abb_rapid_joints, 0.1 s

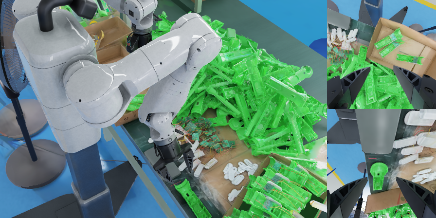R joints 14 -88 -77 -123 106 37 -30, 235 -248 72, 14 -42 -90, 99 6 13, 70. L joints -15 -36 27 -117 2 -10 -73, 339 181 221, 0 0 -100, -33 95 1, 68. Camera -205 -829 1141, 37 59 -71, 85 -53 0
T_ROB_R: MoveAbsJ [14.2,-87.6,-76.6,-123.2,105.5,36.6,-30.4], vmax, fine, tool0;
T_ROB_R: g_MoveTo 69.5;
T_ROB_L: MoveAbsJ [-15.2,-35.5,26.9,-117.3,2.3,-10.0,-72.6], vmax, fine, tool0;
T_ROB_L: g_MoveTo 68.4;

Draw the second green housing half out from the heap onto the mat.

T_ROB_R: MoveAbsJ [22.5,-87.2,-73.5,-129.5,108.0,38.7,-28.8], vmax, fine, tool0;
T_ROB_R: g_MoveTo 80.0;
T_ROB_L: g_MoveTo 70.1;
